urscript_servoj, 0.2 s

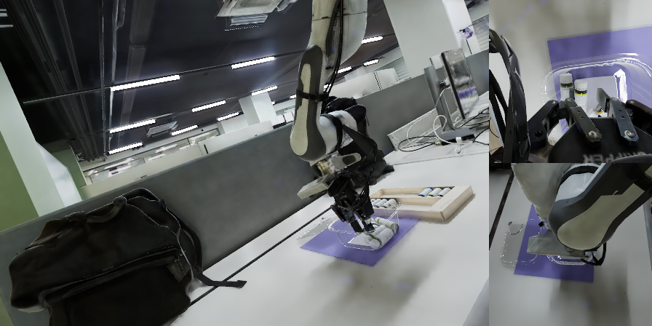R joints 8 35 -6 -117 12 138 91, 516 26 41, -25 6 -97, 95 -15 -26, 37. Camera 70 572 362, 85 -52 -5, -50 -79 -37
servoj([0.1459, 0.6157, -0.1075, -2.0500, 0.2132, 2.4057, 1.5841])
rq_move(140)

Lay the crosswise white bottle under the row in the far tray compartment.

servoj([0.1501, 0.6843, -0.1047, -1.9961, 0.2057, 2.4191, 1.5813])
rq_move(144)
